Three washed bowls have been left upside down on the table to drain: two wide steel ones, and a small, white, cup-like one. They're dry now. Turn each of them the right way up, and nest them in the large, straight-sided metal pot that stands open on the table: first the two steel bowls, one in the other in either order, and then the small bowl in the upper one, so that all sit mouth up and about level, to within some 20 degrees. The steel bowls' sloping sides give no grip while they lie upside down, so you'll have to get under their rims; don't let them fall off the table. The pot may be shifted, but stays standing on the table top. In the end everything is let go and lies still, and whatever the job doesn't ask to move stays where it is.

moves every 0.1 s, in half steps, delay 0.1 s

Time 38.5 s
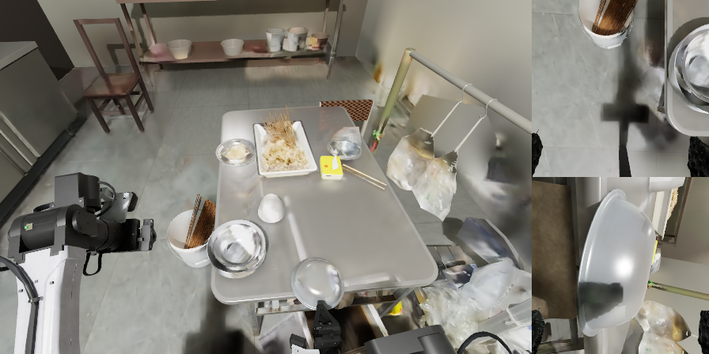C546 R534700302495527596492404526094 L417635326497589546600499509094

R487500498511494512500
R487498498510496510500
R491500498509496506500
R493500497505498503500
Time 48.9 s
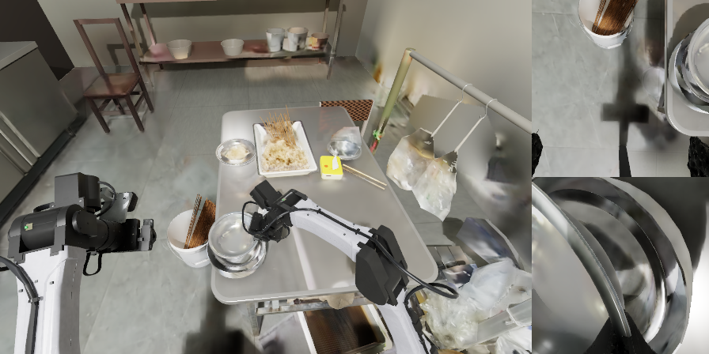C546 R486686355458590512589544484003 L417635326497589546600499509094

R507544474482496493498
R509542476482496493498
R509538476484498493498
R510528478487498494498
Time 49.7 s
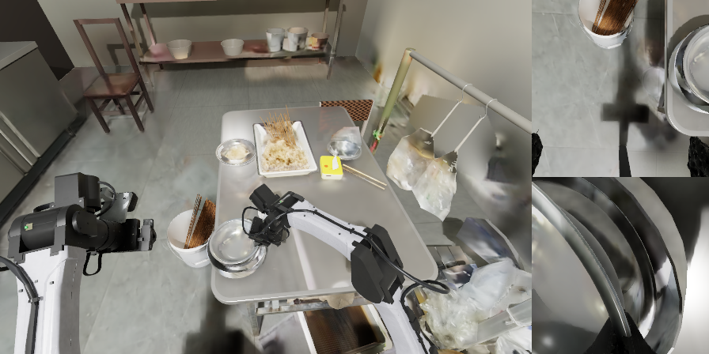C546 R487690352460592504590540483003 L417635326497589546600499509094

R504504499
R502504502
R502504502
R502504502
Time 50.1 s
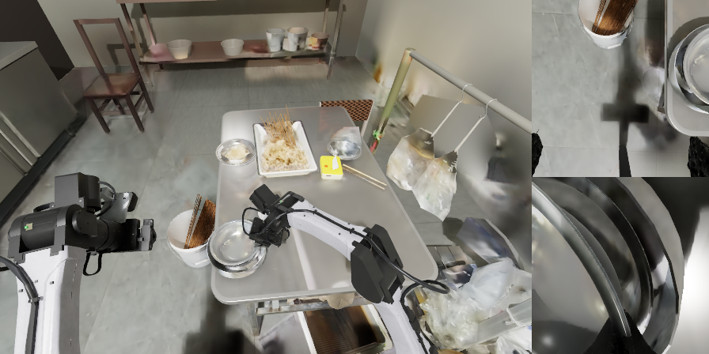C546 R487691352460592504590540483003 L417635326497589546600499509094

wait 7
R495502505502502502498
R492506510
R492506510503502504526
R492502510505502503526
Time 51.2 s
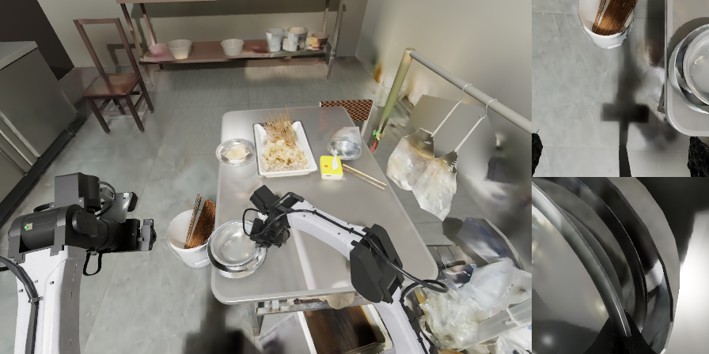C546 R487692351461592503591539482010 L417635326497589546600499509094

R492498510505502503518
R493498507
R495498505
R495498505
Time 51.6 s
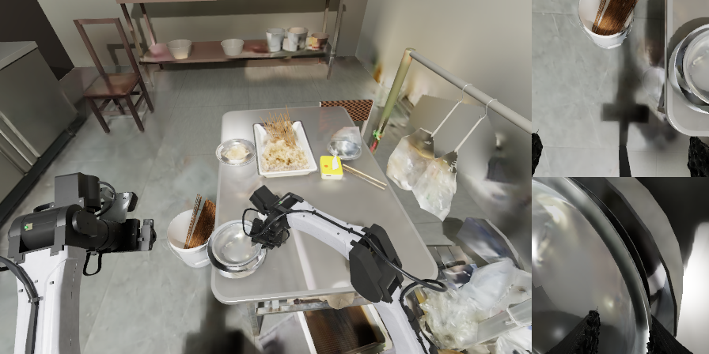C546 R487692352460592504590540483028 L417635326497589546600499509094

R503462504507502507500
R512424500511500512500
R521392494514500518500
R524352495519500525500
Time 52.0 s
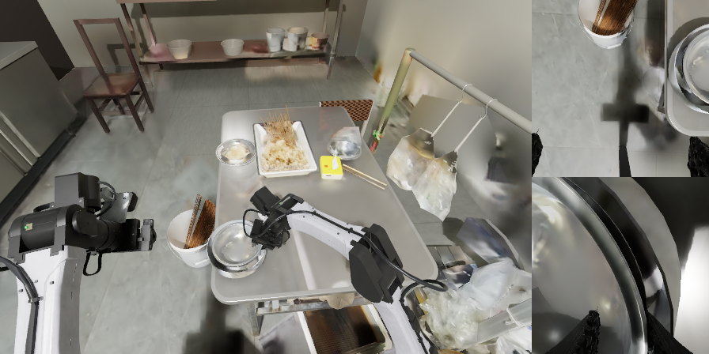C546 R488692351460592504590540482028 L417635326497589546600499509094

R517362505535494522508
R512396510545488512508
R512444520551486500512
R517472535558486495508
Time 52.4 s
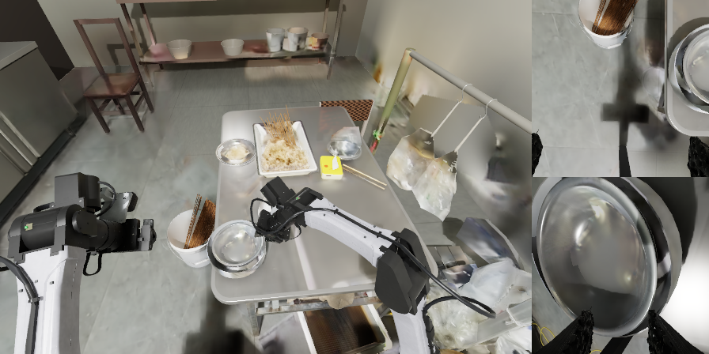C546 R492678352453587515587549491039 L417635326497589546600499509094

R522476551564484494512
R522466561568484495508
R523454575573482498511
R524452583575484499508
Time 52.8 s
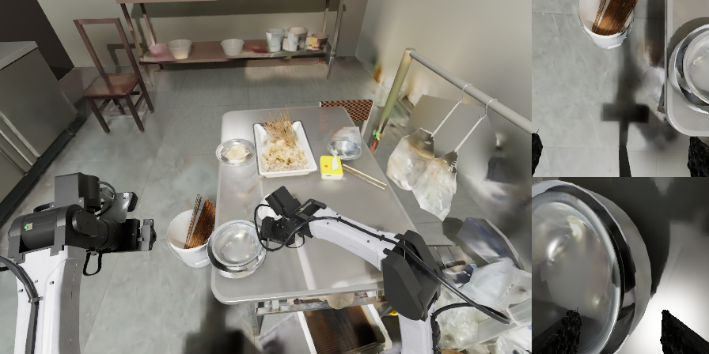C546 R496684356456585529590543509053 L417635326497589546600499509094

R532456591575484499512
R536458599577486499508
R534456599577486499511
R527450595577486499508
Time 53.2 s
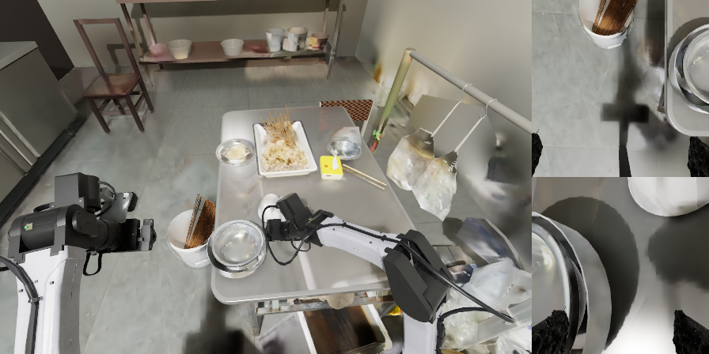C546 R504691366457578545590535527068 L417635326497589546600499509094

R513434577565488501500
R508432570562490502508
R506438564558490503507
R511450557553492502500
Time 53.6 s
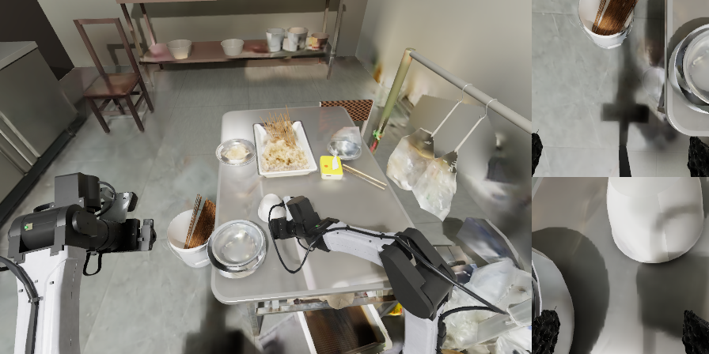C546 R506691374454566558588526540079 L417635326497589546600499509094

R511454547543496502500
R507456544543496500508
R503464538541496500508
R507472535538496499500
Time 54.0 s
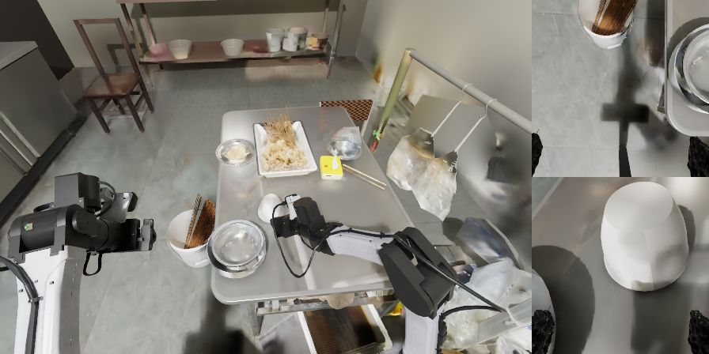C546 R508689378451557566586519547086 L417635326497589546600499509094

R511480537536498497500
R509480533532498498500
R508478531542496496508
R506476531552492496508
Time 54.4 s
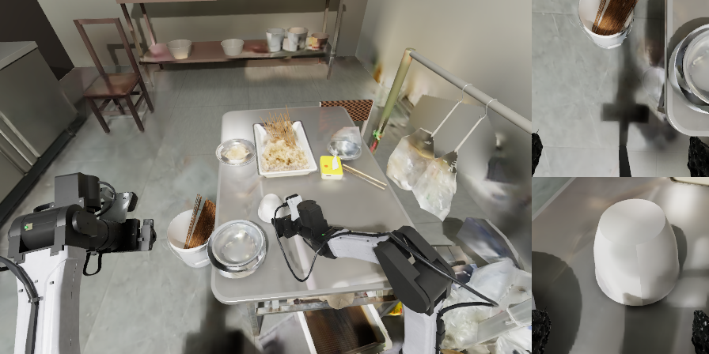C546 R509690381450550570585512552090 L417635326497589546600499509094

R505476527544496497500
R503470526535498499500
R498458521525500503500
R500456518521502504500
